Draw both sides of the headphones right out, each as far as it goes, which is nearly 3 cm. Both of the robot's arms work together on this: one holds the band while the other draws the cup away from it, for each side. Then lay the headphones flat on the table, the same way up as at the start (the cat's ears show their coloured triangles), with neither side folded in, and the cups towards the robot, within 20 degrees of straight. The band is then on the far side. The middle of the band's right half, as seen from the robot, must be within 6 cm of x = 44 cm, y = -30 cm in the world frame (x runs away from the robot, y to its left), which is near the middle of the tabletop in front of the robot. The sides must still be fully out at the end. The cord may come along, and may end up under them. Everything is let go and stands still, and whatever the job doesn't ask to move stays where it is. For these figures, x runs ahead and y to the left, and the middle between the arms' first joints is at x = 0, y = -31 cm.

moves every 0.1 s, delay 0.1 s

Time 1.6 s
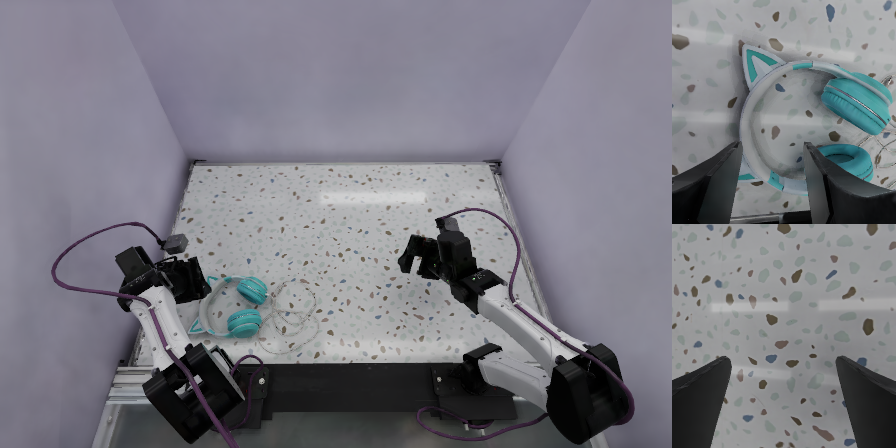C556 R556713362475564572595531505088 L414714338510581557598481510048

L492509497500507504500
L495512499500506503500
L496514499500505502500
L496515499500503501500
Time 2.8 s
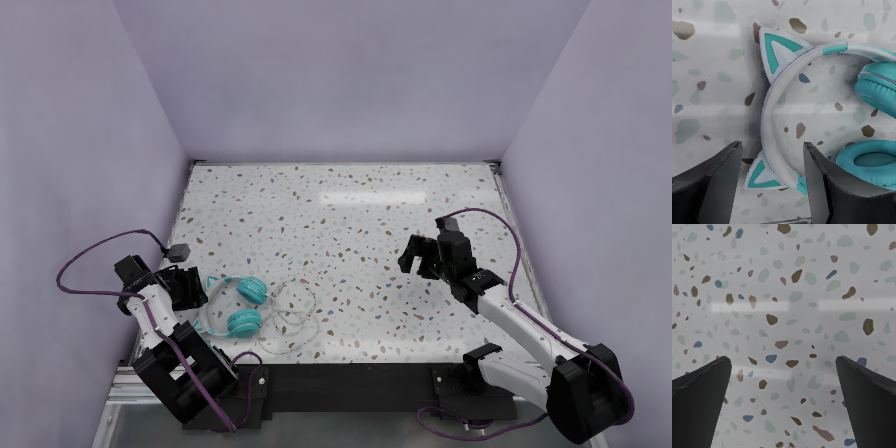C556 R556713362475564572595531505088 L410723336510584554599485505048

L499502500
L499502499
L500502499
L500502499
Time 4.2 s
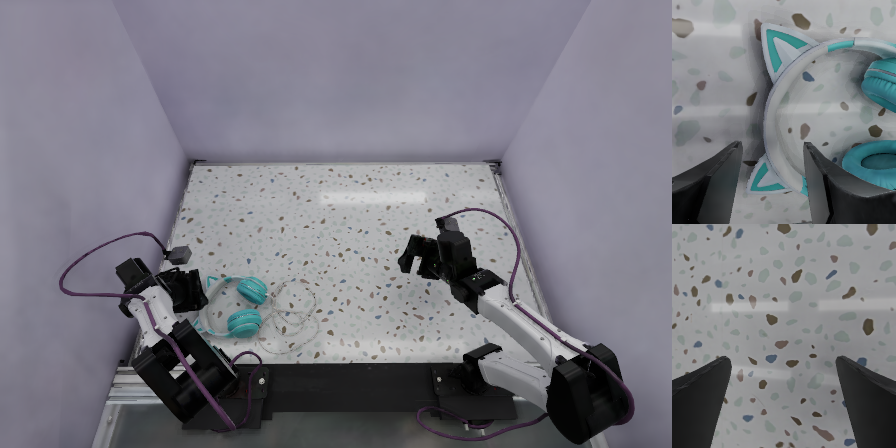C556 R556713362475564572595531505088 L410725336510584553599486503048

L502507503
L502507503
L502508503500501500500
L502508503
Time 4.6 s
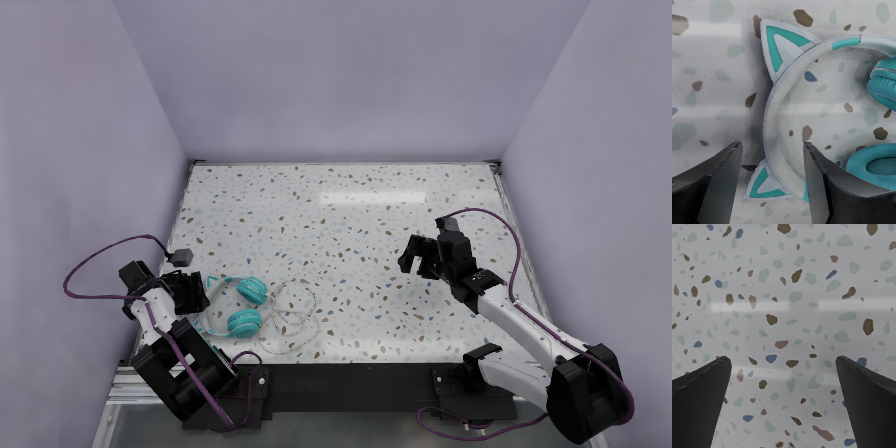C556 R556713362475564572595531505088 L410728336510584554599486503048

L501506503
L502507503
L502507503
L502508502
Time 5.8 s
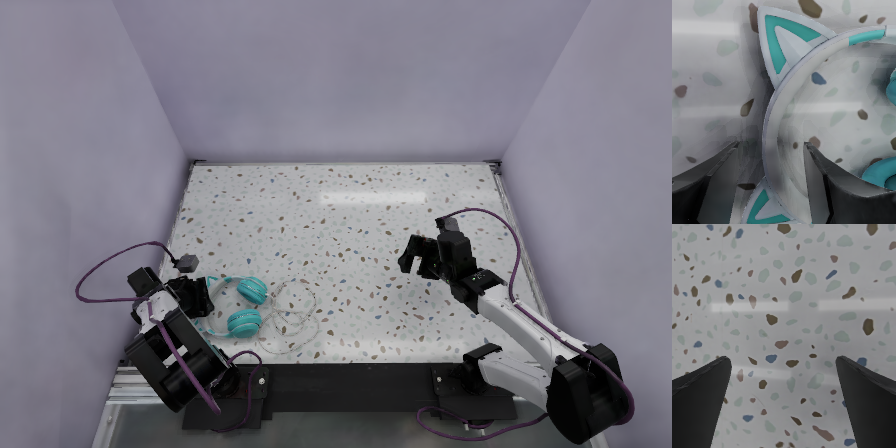C556 R556713362475564572595531505088 L411736336511584553599485502048

L500501503
L500499503
L501499502
L502500502
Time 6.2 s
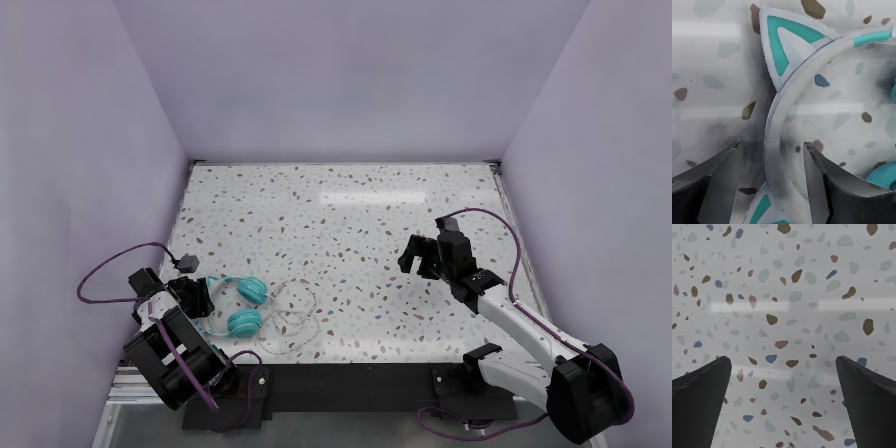C556 R556713362475564572595531505088 L410737336511584554599486502048

L501500501
L501500501
hold
hold
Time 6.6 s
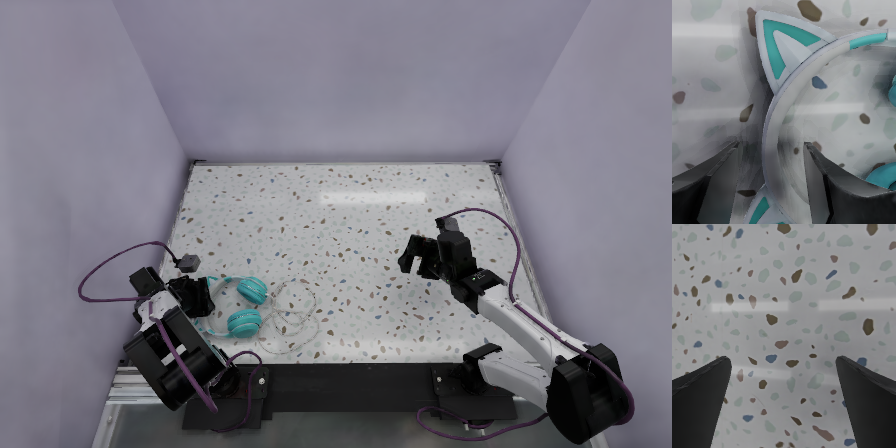C556 R556713362475564572595531505088 L411737336511584554599486501048

hold
hold
hold
R500500500500500500488 L499500499500500500460
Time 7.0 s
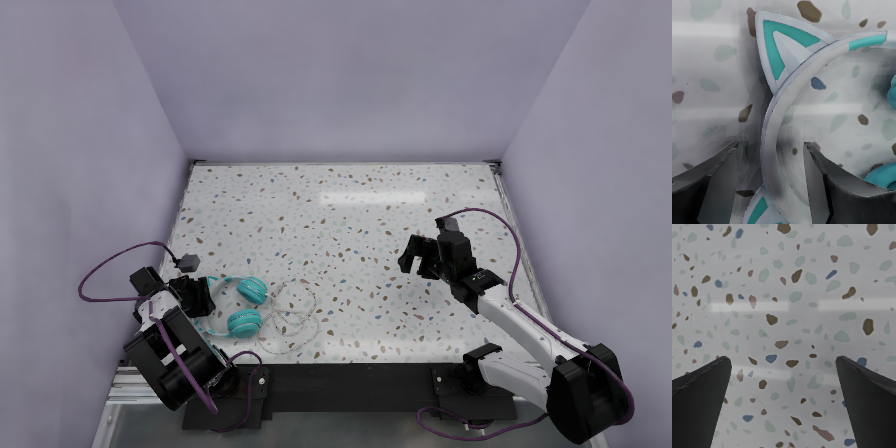C556 R556713362475564572595531505088 L411737336511584554599485502048

R500500500500500500488 L499500499500500500460
R500500500500500500490 L499500500500500500463
L500500500500500500486
L500500500500500500487
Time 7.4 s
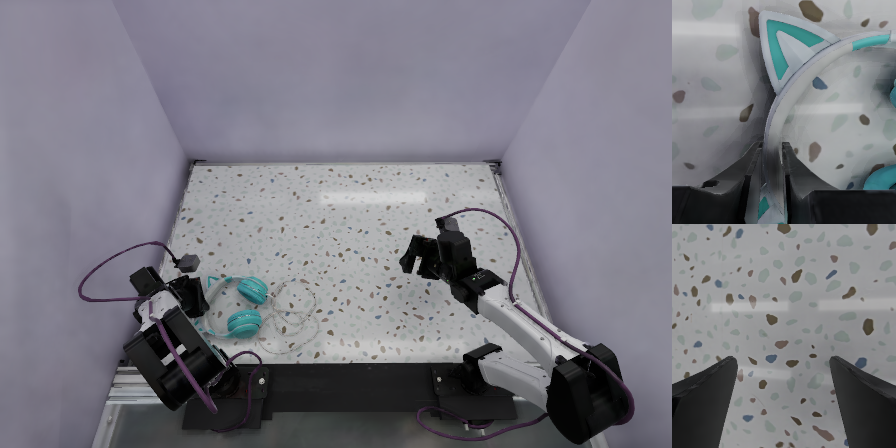C556 R556713362475564572595531505078 L411737336511584554599486503014

L500500500500500500487
L507488505
L513475511500501500490
L519464517501502500490
L514466515
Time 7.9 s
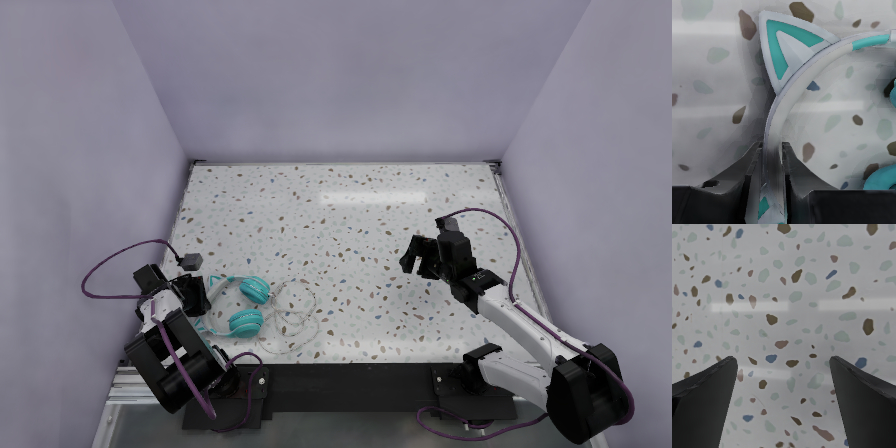C556 R556713362475564572595531505078 L413735338511584552599486500013

L518472520502501499490
L526481522500504497490
L534483528499507497490
L536484534501509497490
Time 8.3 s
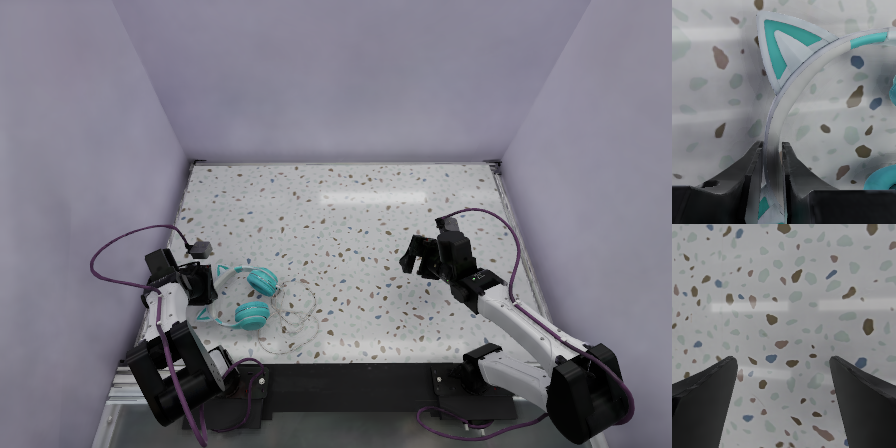C556 R556713362475564572595531505078 L419729343514584552599488494013

L534486535501508498490
L533488537502508499490
L522488531504504499490
R488498502499498497500 L521486535505505499490
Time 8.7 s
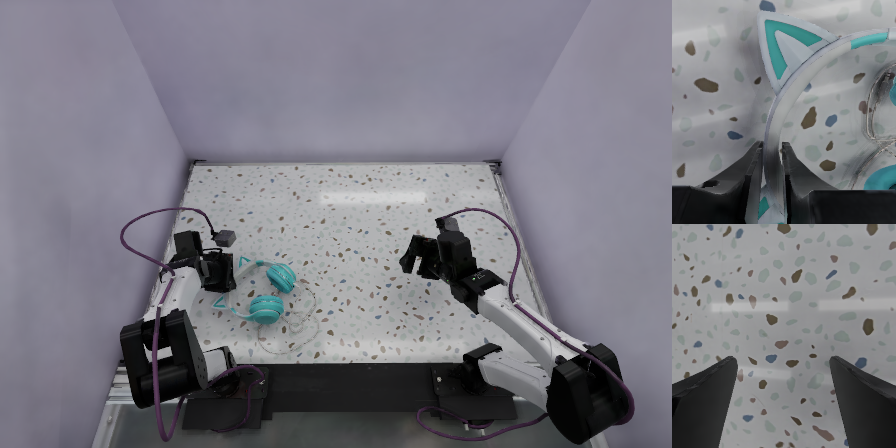C556 R556713362475564572595531505078 L431729351522586545597485481013

R476496504498495495500 L524485537506506499490
R466493506497493492500 L531485544506509499490
R475487510499497494500 L526485537507507499490
R477482513501498494500 L525486536506506498490
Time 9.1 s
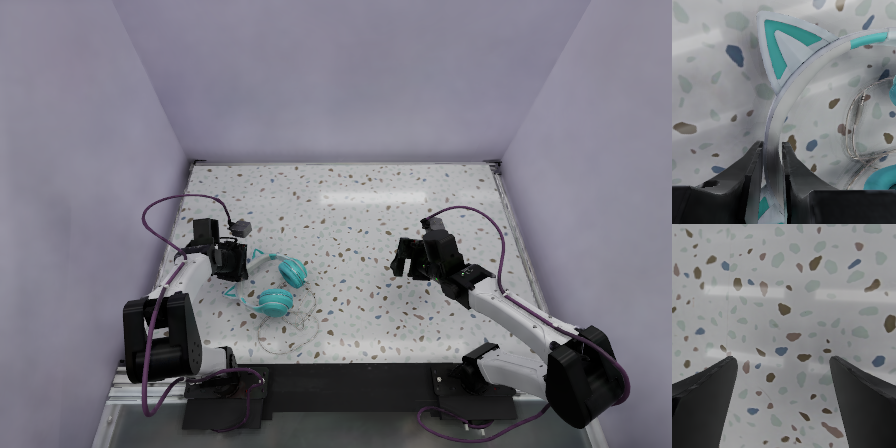C556 R549714361472569567596527512078 L439729358526587543595485472013

R477484512500499493500 L526485537506507498490
R470485511499497491500 L533485543506509498490
R476487509499498493500 L528485536506508498490
R478488509499499493500 L528485535506508498490
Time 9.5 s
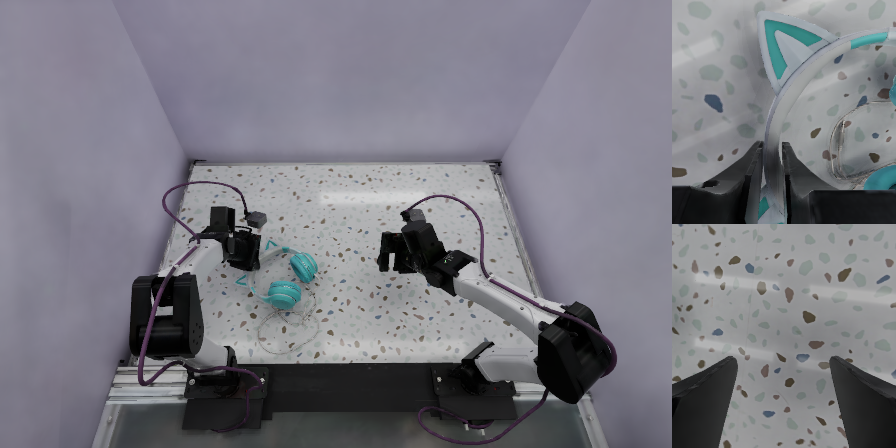C556 R539712363472572564596521518078 L447729366530586540592485463013

R479488509499499492500 L529485536505508498490
R471486511498497491500 L536485541505510498490
R476488508499498493500 L530486532505509498490
R478489507499498492500 L530487528504509498490
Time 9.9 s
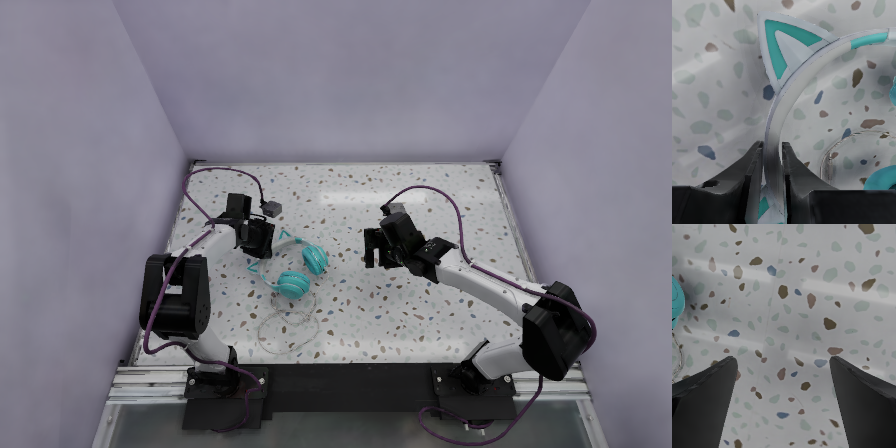C556 R530710364474575561596515523078 L455728375534586539588486454013

R479490507499498491500 L530487529503510497490
R473488509499496490500 L534486534503512497490
R477489508499497492500 L531487529503511497490
R484491506499498492500 L528487521503511497490
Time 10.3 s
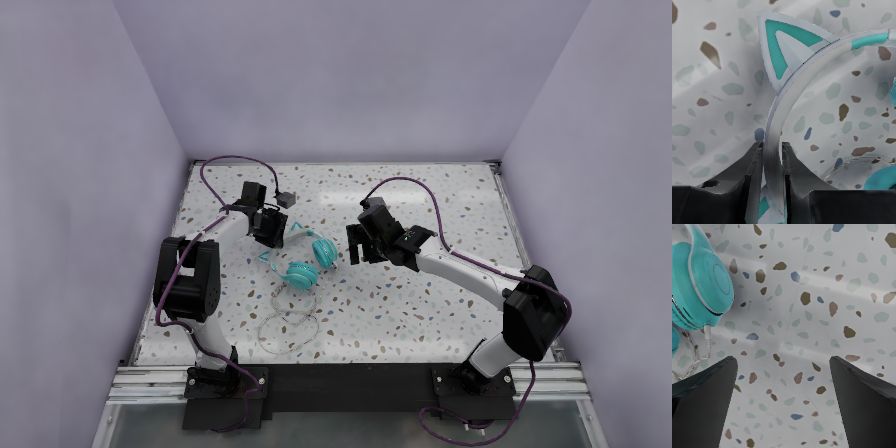C556 R523708365475578558596511527078 L461728383536586537585487448013

R489491504499498492500 L525487515502510497490
R488491505500498492500 L524486516502509497490
R489492505500498493500 L524486515502509496490
R492493504501498494500 L522487512502508496490
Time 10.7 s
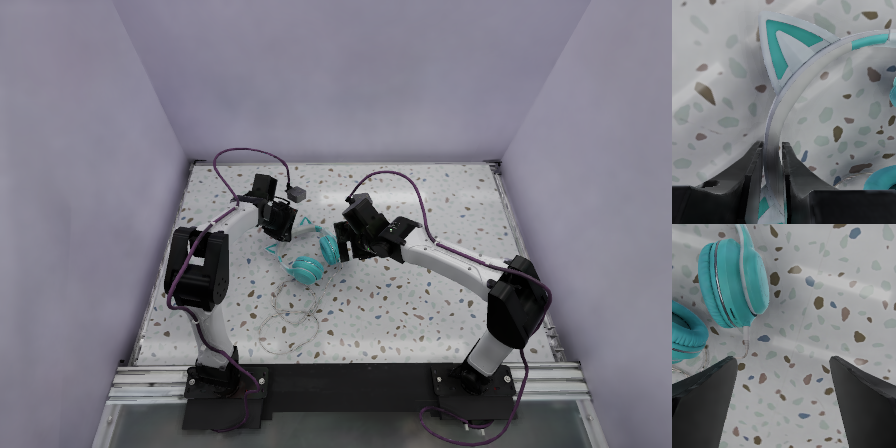C556 R516707366477581554595506531078 L467728389538586534580488442013

R495493504501499494500 L519487510501507496490
R495492504501499495500 L518487509501507495490
R494491505502499495500 L518486509501507495490
R494492505502499495500 L518486508502507495490
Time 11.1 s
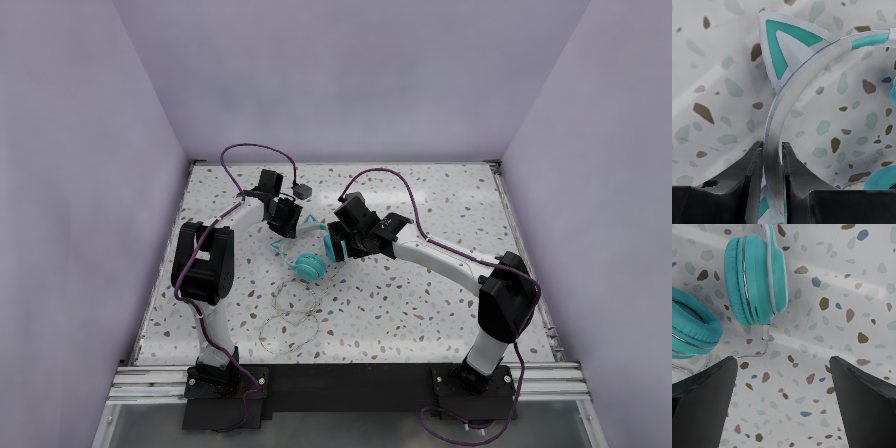C556 R513707367479582553594504533078 L470728392539586533578488439013

R495493505502499495500 L518486508502507495490
R497493504502500496500 L517486506502506495490
R499493504502500497500 L514486504502505495490
R501493504502501497500 L512486503502504495490
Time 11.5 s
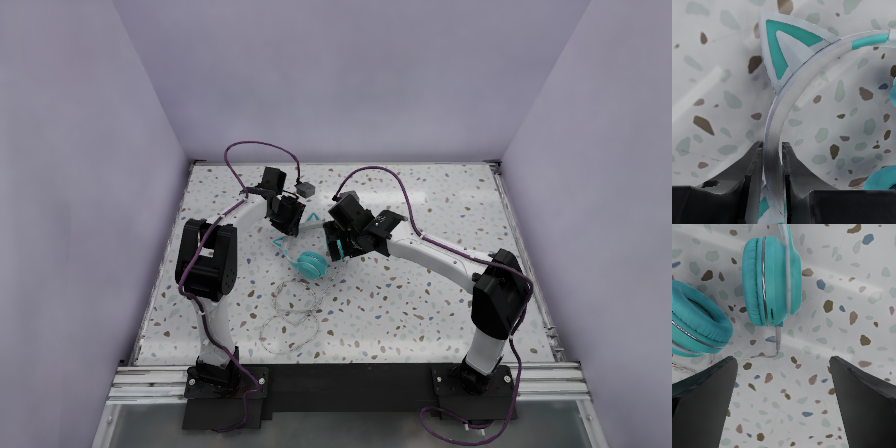C556 R511706367480583552594502534078 L472728394540586532577488437013

R501492505503501498500 L511486503502504495490
R500492505503501498500 L511486503502504495490
R500493505503501498500 L511486503502504495490
R500494504502501498500 L510487503502504496490
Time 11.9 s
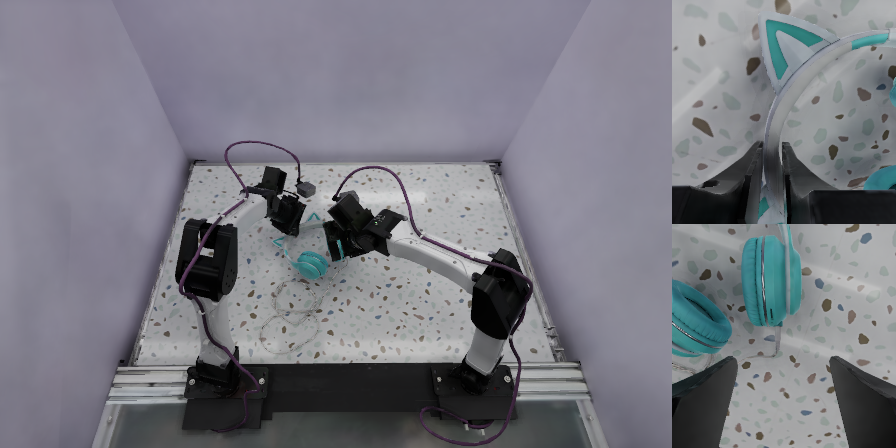C556 R511706367481583552594501534078 L472728394541586531576487436013

R500496503 L508490502501503497490
R502500501 L505494500
R502501500 L502498499
hold
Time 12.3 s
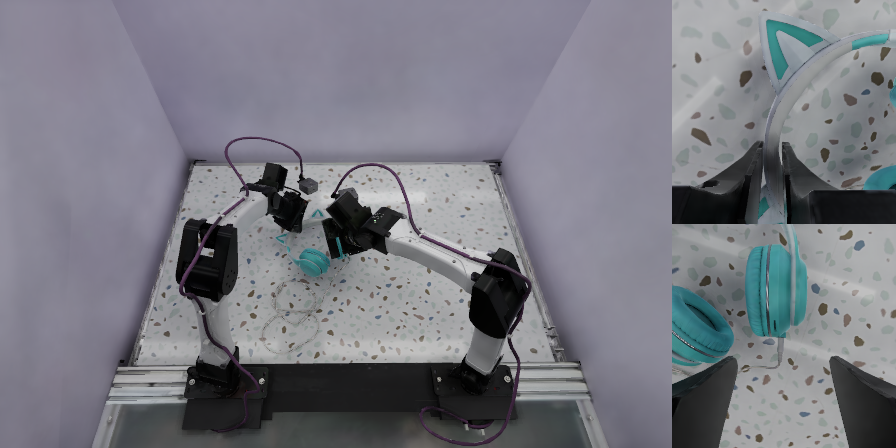C556 R511704368482582554594499533078 L475725395545584531573486434013

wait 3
R493507508
R487515516500501501500
R485522522
R486522523
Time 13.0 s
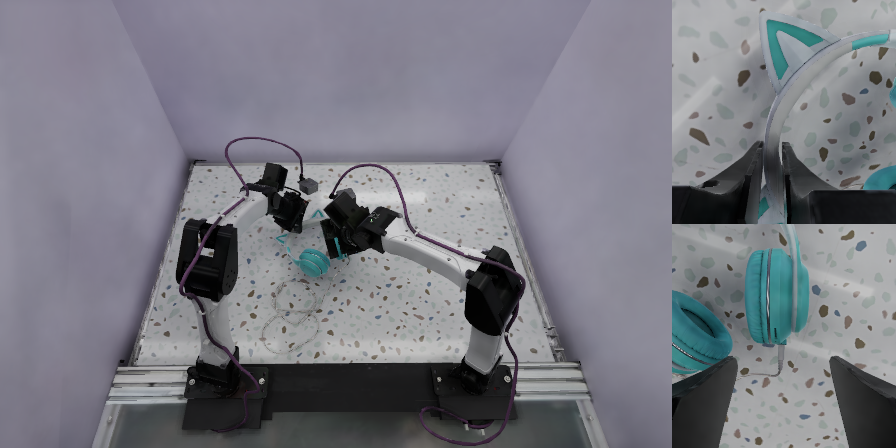C556 R510706369483583553594498533078 L475725394545584531573485434013

R488516521502501503500
R491504518504501505500
R492500518504501505500
R493500517503501505500
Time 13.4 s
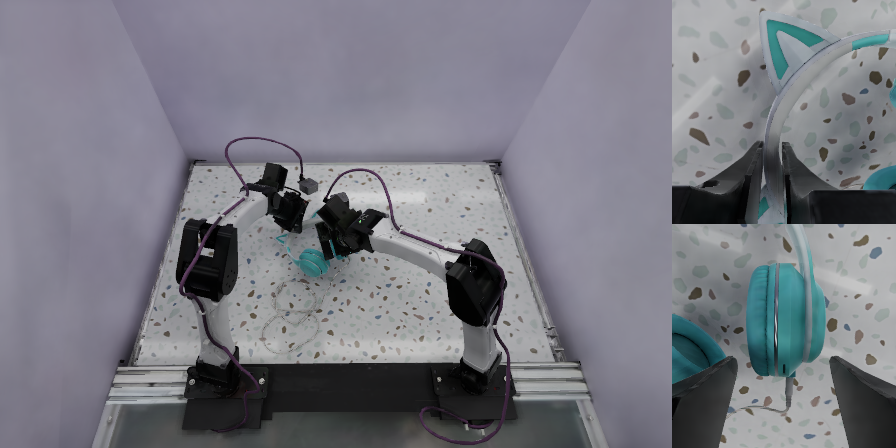C556 R507715372485584552594496533078 L475725394545584531573485434013

R494504515502501504500
R495506515502501504500
R495505513502500504500
R495504513502500504500
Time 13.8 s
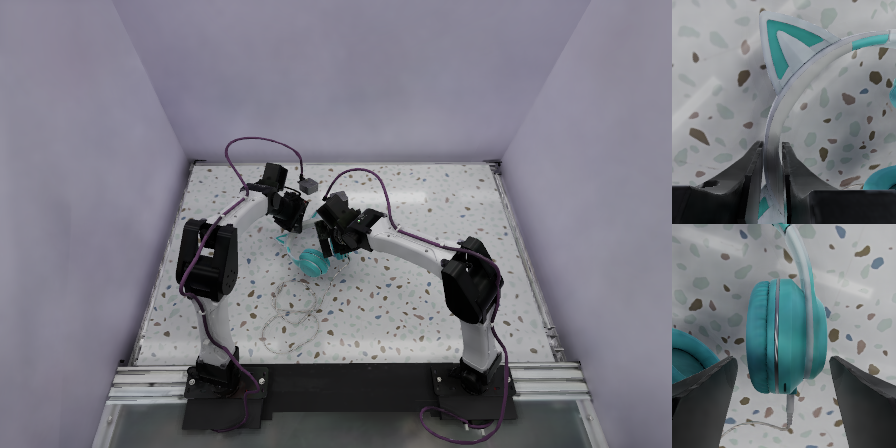C556 R506717375484583553594497533078 L475725394545584531573485434013

R495505512501500503500
R496506510
R496504508
R496499508501500504500
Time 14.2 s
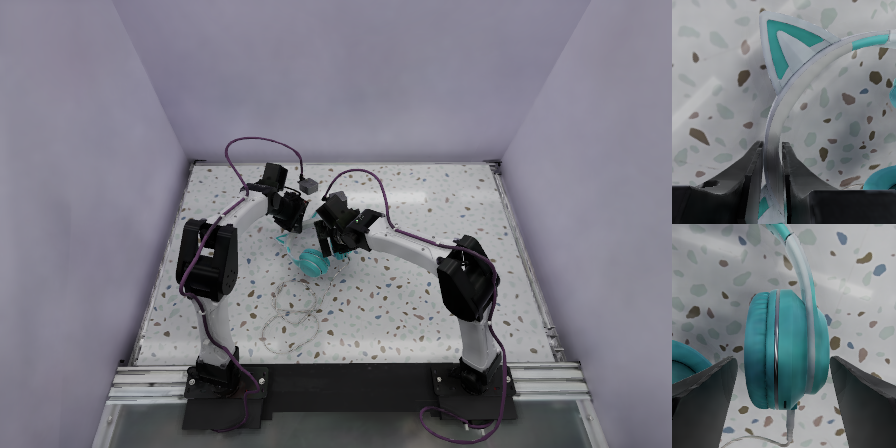C556 R506719376485583553594496533078 L475725394545584531573485434013

R495496508502500504500
R495496507502500504500
R496496506501500504500
R497497504500500503500
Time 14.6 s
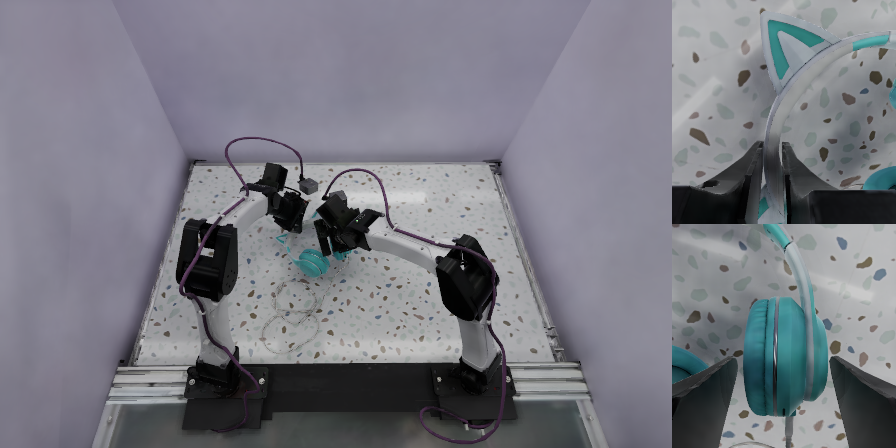C556 R505719378484583554594497533078 L475725394545584531573485433013

R498498502
hold
hold
R500501498
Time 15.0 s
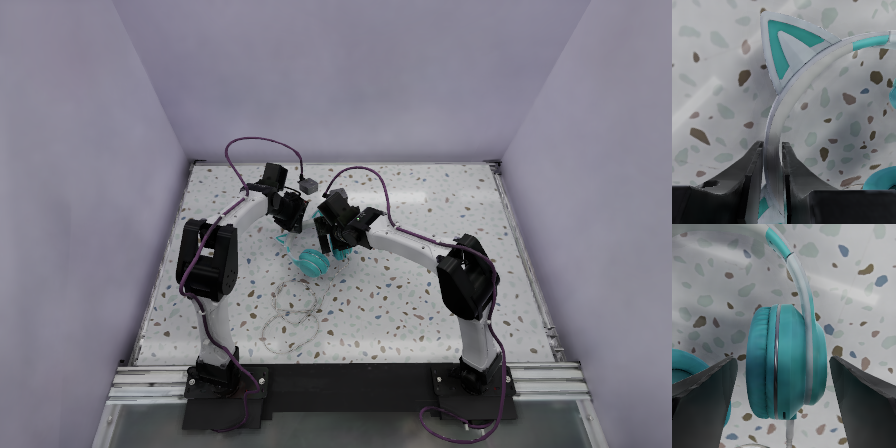C556 R505718379482582554595499533078 L475725394545584531573485434013

hold
hold
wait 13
R501501500500500500460
R501501500500500500460
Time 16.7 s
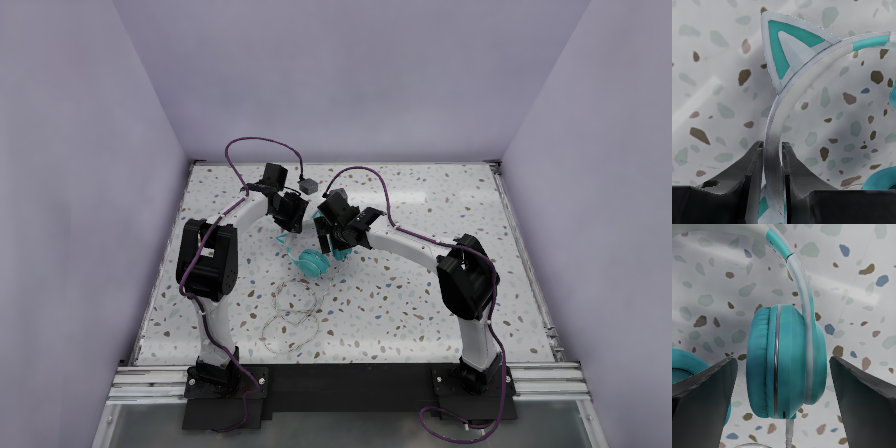C556 R505718379482582554594500533073 L475725394545584531573485434013

R501501500500500500460
R500501499500500500460
R500501500500500500460
R500501500500500500460
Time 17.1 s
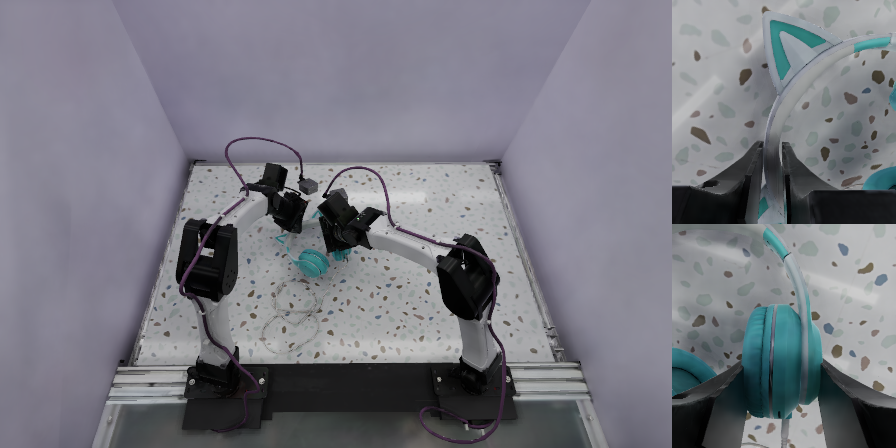C556 R505718379482582554595499533051 L474725394544584531574486434013

R502501497 L499499501501499500490
R503501495500501499490 L498499503
R505501492 L497500504
R507501491499502498490 L495499505502498501490
R509501489499502498490 L494499506502498501490
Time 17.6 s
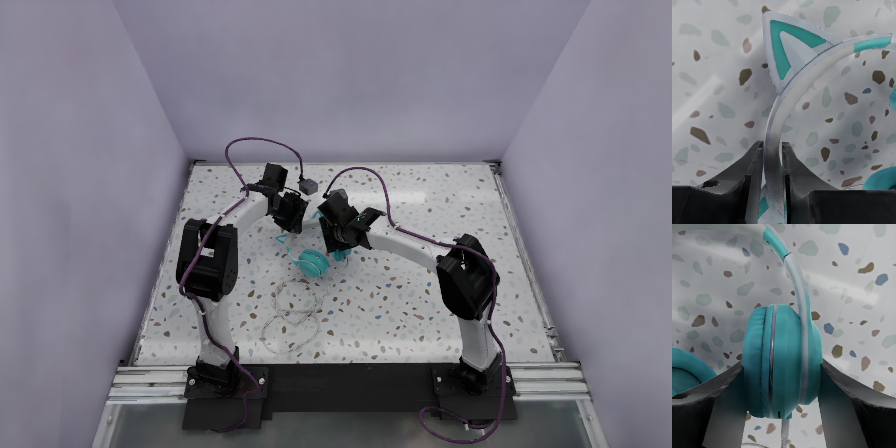C556 R505719378482582554595499532051 L474725394544584531574486434013

R509499489499502497490 L496499506502498501490
R511499487499502497490 L495498508502497501490
R513498486498502496490 L494498509503497502490
R515498483498502495490 L493498510503497502490
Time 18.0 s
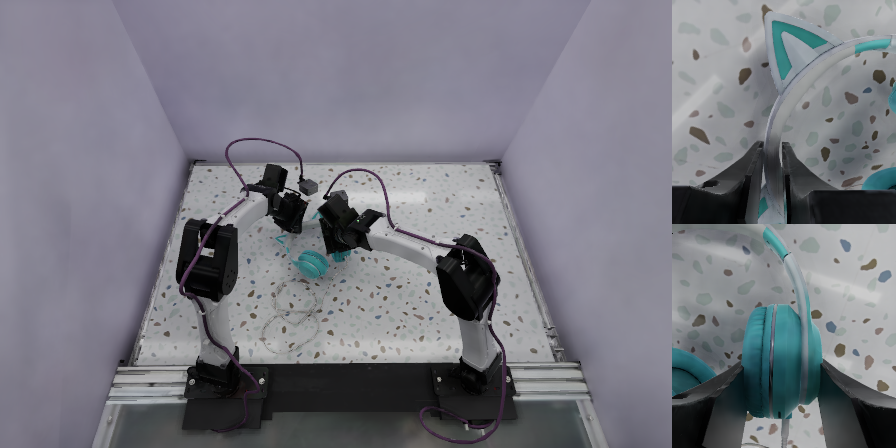C556 R505719378482582554595500531050 L474726394544584531574486434013

R516498482498502494490 L491498512503496502490
R518498481498502494490 L490499513504495503490
R518499483498502494490 L490499513504495503490
R521499484498503493490 L488499514504495503490
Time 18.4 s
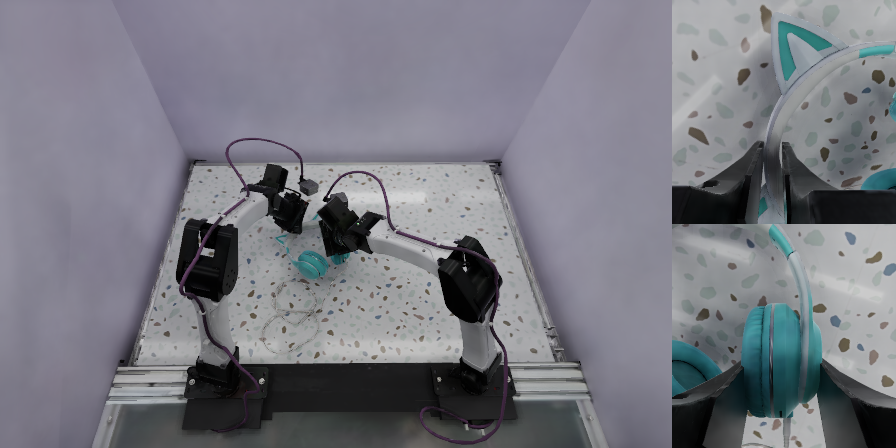C556 R505719376481582554595501531050 L475726394544584531573486434013

R521499484497503493490 L486499516504494503490
R522499482497503492490 L484499518505493504490
R524499480497503492490 L483499519505493504490
R525500478496504491490 L482499520505492505490
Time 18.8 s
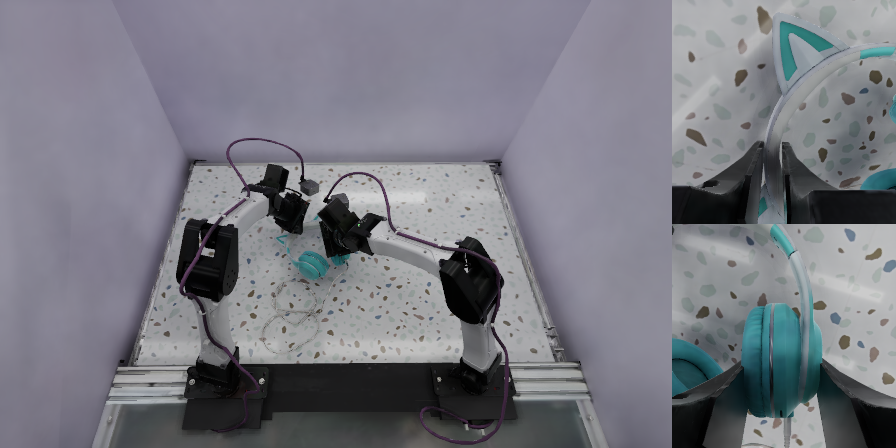C556 R505719375481582554595501531050 L475726394545584531573485433013

R525500479496504491490 L482499520505492504490
R526501479496504491490 L480500522506492505490
R528501478496504490490 L478500523506491505490
R530502476495504490490 L477500524506491506490
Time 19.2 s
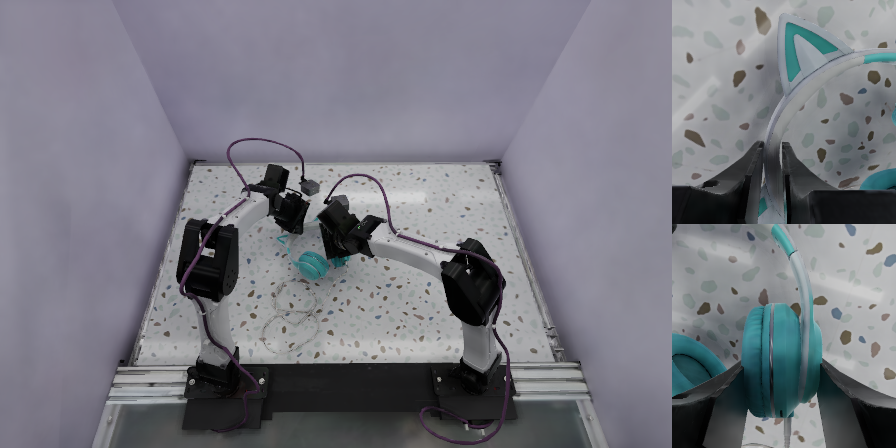C556 R505718373482582555595501530050 L476726394545584530573485433013

R531502475495504489490 L475500526507490506490
R532503474494505489490 L474500527507489506490
R532504476494505489490 L473500528507489507490
R534504475494505488490 L471500529507488507490
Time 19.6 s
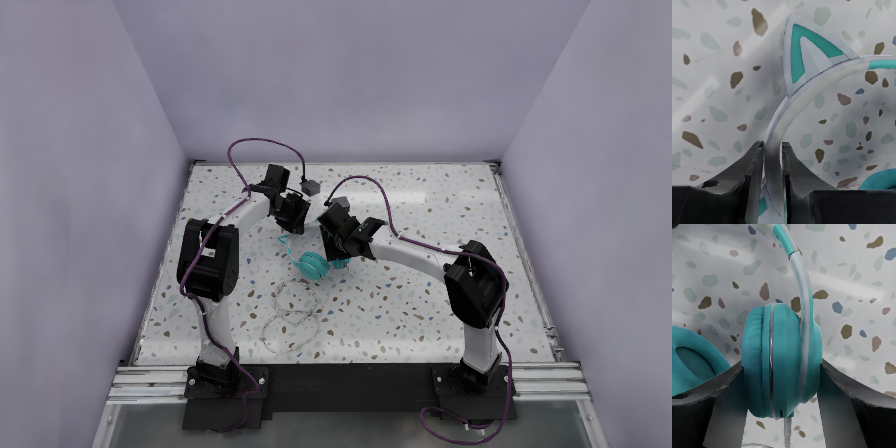C556 R505718372482582555595501530050 L476726394546584530572485433013

R535505474493505488490 L470501530508488507490
R537505472493505487490 L469501532508487508490
R537505471493505487490 L468501533508487508490
R538506470492505487490 L467501534509486508490
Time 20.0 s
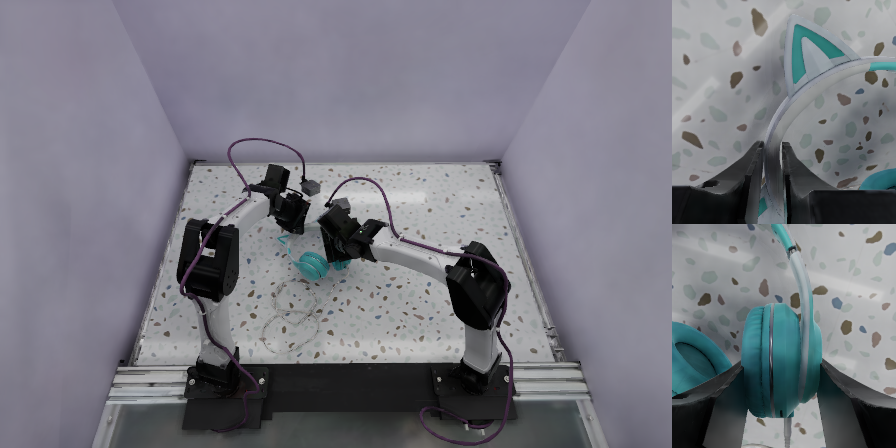C556 R506718370482581555596501529050 L476726394546584530572485433013

R538506471492505487490 L466501534509487508490
R538506471492505486490 L465501536509486509490
R539507469492506486490 L464501537509486509490
R540507468491506485490 L463501538510485510490
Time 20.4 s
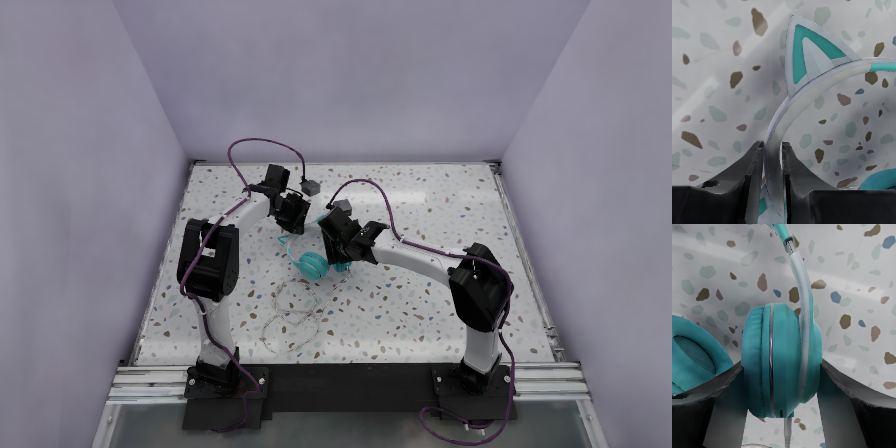C556 R506718369483581555596501529050 L476726393545584530573485433013

R542507467491506485490 L462500540510485510490
R542506467491505485490 L460499541511484510490
R542507469491505485490 L460499541511485510490
R542507469491505485490 L459498543512484511490
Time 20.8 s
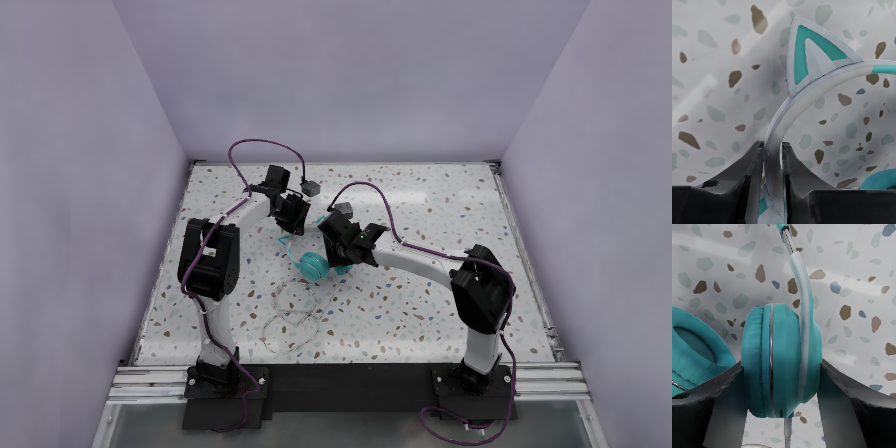C556 R507718367484582555596500527050 L476727393545584529573484434013

R543507469491505484490 L458498544513484511490
R544508467491505484490 L457498545513484511490
R544508466491505484490 L455498547513483512490
R545508465490505483490 L454498548514483512490
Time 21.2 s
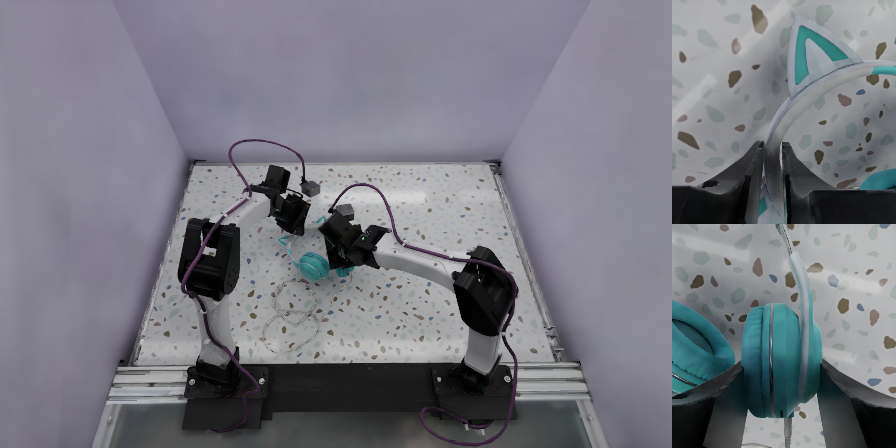C556 R508717365485582555596500526050 L476727393545584529573483434013

R544509467490505483490 L454497548514483512490
R546509466490506483490 L453496549514482513490
R547509464490505482490 L452496550515482513490
R549509462489505482490 L450496552515481513490
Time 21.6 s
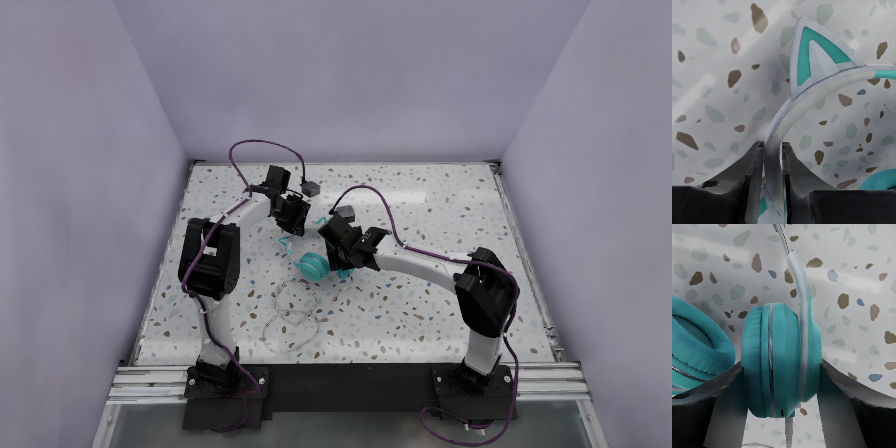C556 R508717364486582555597500525050 L476727393545584529573483434013

R500500500500500500490 L500500500500500500490
R500500500
L497500502
R502501498 L495501503
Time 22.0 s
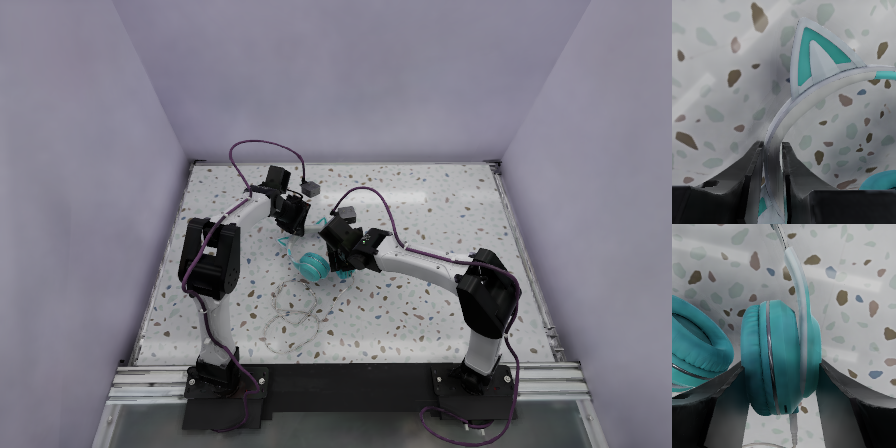C556 R509717363486582556597500524049 L476728393545585529573483434014

R502501498499500499528 L495501503
R502501498499500499528 L495501503
R501501498499500499526 L495501503
L496500503
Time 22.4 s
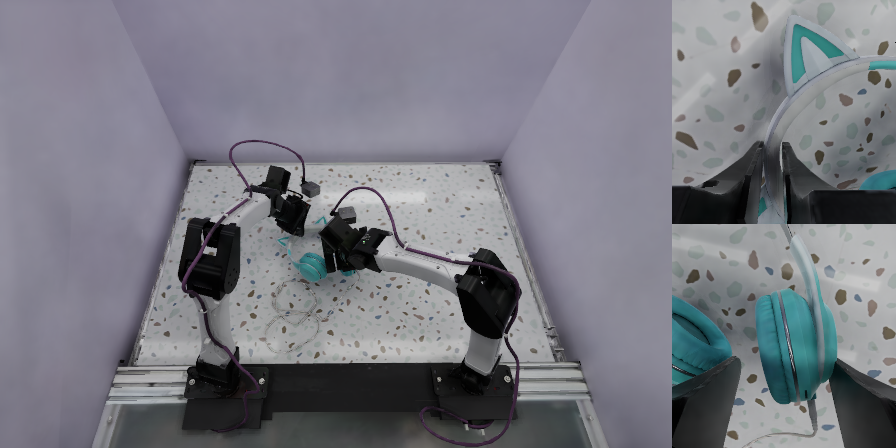C556 R509717363487582556597499524074 L476728393545585529573483434014

L497500503
L498500503
L499500502
R500486494500498500500
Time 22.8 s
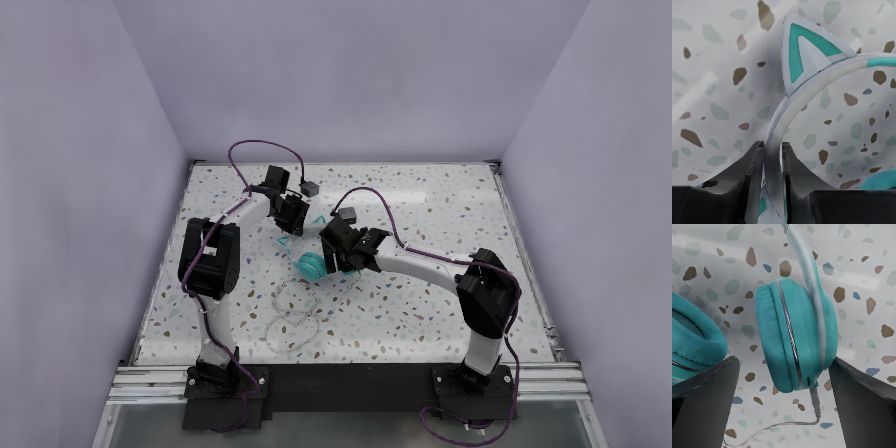C556 R510718363487582555597499524075 L475728394544585529574484435014

R501472488500495500500
R502459484500493501500
R497448482502487502500
R493442481502482503500
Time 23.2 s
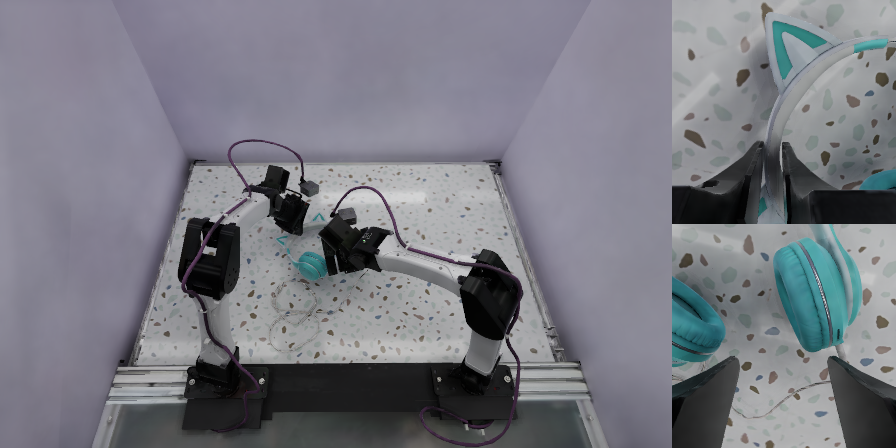C556 R511715360487584553596497527075 L475728394544585530574485435014

R487458486502477502500 L500499498
R483477491501474501500 L500497498500501500490
R481493494500472499500 L500495499
R478497497501471500500 L500494499501501501490
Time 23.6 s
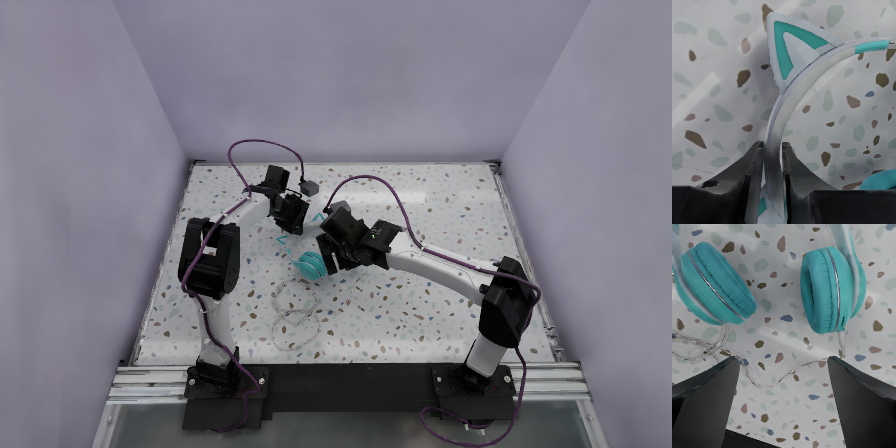C556 R507704357476583550589499545075 L475728394544585531574485435014

R473498500502470501500 L500493499502502501490
R470498503502470502500 L499491499503502501490
R468498504502470503500 L500491499502502501490
R468497504502470503500 L500491499502502501490
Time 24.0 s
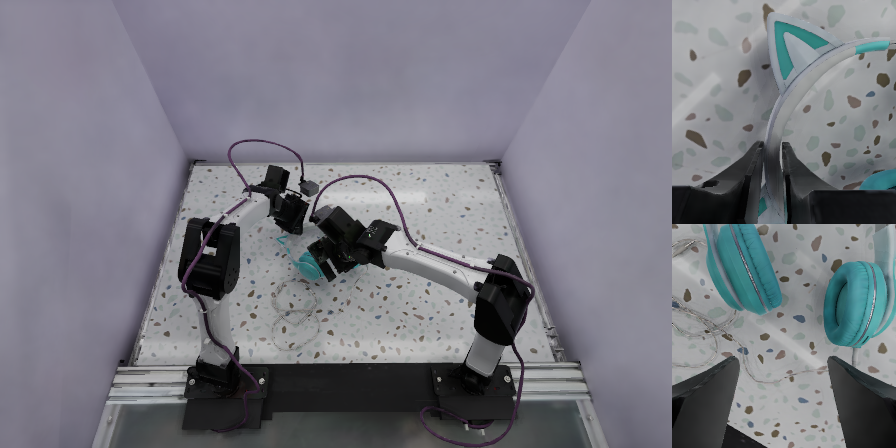C556 R502706355466585539574499567075 L475728394543585531575485435014

R466506508503474504500 L500491499
R466514512503478504500 L500491499502502500490
R470518513503484504500 L500491499502502500490
R474518514503489504500 L500491499502502500490
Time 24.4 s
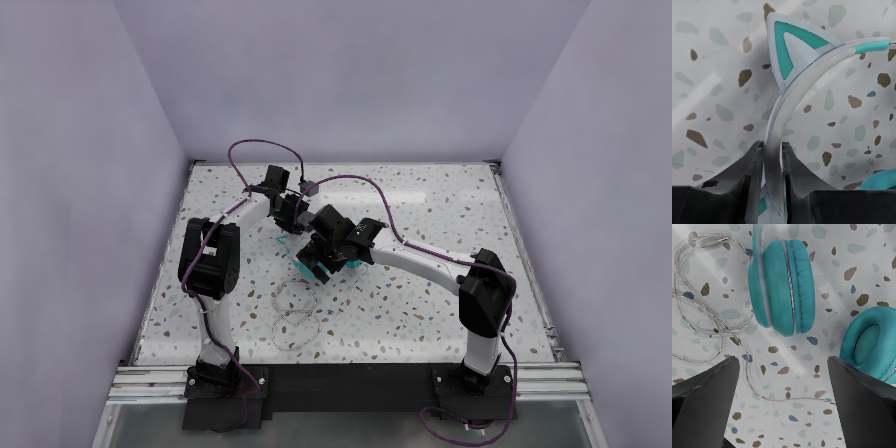C556 R494710355458586529557500582075 L475728395543585531575486435014

R477511515503494505500 L500491499
R479505516504496506500 L500492499
R480503515504498506500 L500493499
R483502514504499506500 L500496498
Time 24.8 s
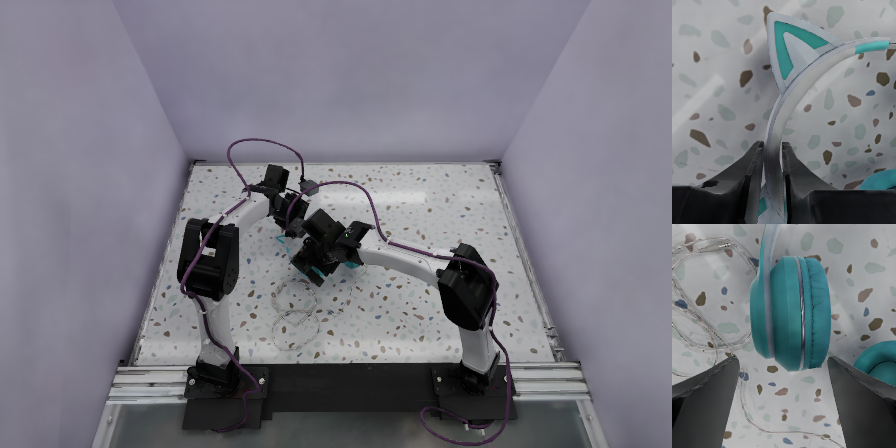C556 R490717356457586526552500585075 L475727395543585532574487434014

R485501513504499505500 L501499498
R486500512503499505500 L501501498
R487499511503499505500 L501502499
R487499511503499505500
